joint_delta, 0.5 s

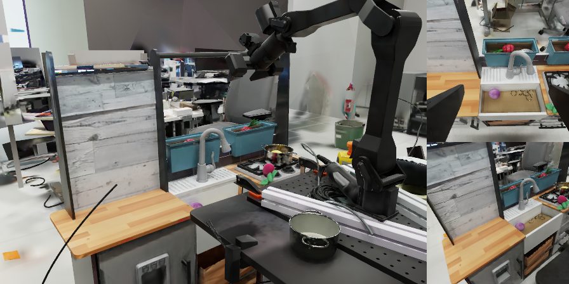R joints -3 88 78 -26 -5 -1, 459 -7 435, 81 4 -59, 3 -100 -3, 86. Camera -325 640 530, 79 -55 -28, -57 -82 0

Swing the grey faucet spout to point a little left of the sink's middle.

R439800585800439482500
